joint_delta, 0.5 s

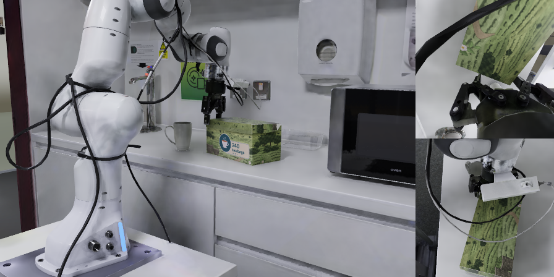R joints 9 15 2 -103 4 114 -92, 599 125 103, -7 4 -100, -98 -19 6, 88. Camera -584 -825 321, 76 63 -18, 64 -77 0

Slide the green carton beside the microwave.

R476634458694515442659499
